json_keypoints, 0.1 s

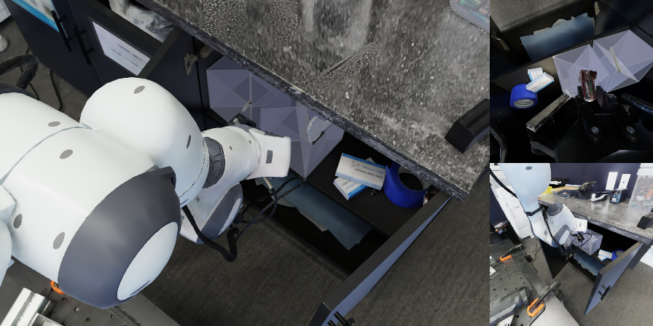R 714 96 -145, 61 13 -79, 18 94 29, 25. Camera 292 -200 733, 36 30 -88, 64 -77 0
{"arm": {"points": [641.1, 80.3, -51.1, 709.8, 74.4, -151.9, 717.6, 116.7, -139.0]}}

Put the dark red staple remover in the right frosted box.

{"arm": {"points": [663.7, 78.5, -59.7, 739.6, 87.6, -152.8, 742.6, 106.6, -146.2]}}
